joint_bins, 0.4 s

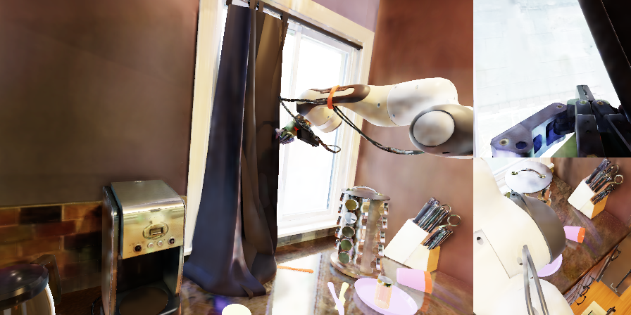R joints -11 25 2 -69 28 138 -23, 847 -92 507, 74 20 -65, -7 97 22, 0. Camera 50 619 538, 84 -54 -10, -54 -84 8

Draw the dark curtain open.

129 129 128 130 127 125 128 0
